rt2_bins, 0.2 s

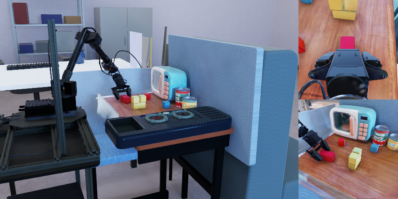R 289 169 26, 15 -69 -71, -98 -21 0, 52. Camera -51 -1144 421, 32 90 -29, 94 -34 0

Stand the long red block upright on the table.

0 128 128 127 127 129 128 211
